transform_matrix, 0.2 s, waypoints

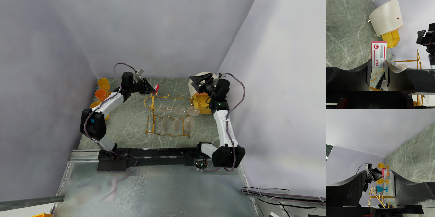R 361 -221 382, 91 42 -7, 10 -37 -92, 63. L 377 29 261, 43 -85 -30, -38 -47 80, 32. Camera -193 1 961, 52 -4 -85, -2 -100 4
right matrix: 0.411 0.100 0.906 0.361 -0.829 -0.373 0.417 -0.221 0.380 -0.922 -0.071 0.382; gripper: 0.063
left matrix: 0.821 -0.375 0.430 0.377 0.230 -0.472 -0.851 0.029 0.522 0.798 -0.301 0.261; gripper: 0.032

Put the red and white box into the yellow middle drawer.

right matrix: 0.435 0.047 0.899 0.382 -0.889 -0.134 0.438 -0.181 0.141 -0.990 -0.016 0.412; gripper: 0.064
left matrix: 0.863 -0.222 0.453 0.396 0.407 -0.223 -0.886 -0.021 0.298 0.949 -0.102 0.351; gripper: 0.000
